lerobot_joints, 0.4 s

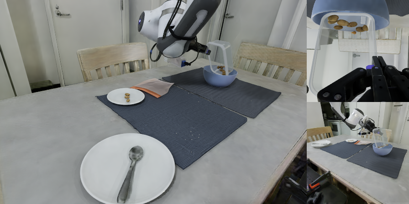R joints 25 64 -36 -75 -35 105 120, 663 -222 149, -24 -91 -35, 97 -24 -3, 4. Camera 194 504 324, 66 -59 -47, -65 -76 5
{"j1.pos": 25.4, "j2.pos": 64.1, "j3.pos": -36.5, "j4.pos": -74.7, "j5.pos": -35.1, "j6.pos": 104.8, "j7.pos": 119.8, "grip.pos": 5}

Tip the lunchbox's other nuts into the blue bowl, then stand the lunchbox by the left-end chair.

{"j1.pos": 27.1, "j2.pos": 69.4, "j3.pos": -38.4, "j4.pos": -70.5, "j5.pos": -36.8, "j6.pos": 101.6, "j7.pos": 122.2, "grip.pos": 0}
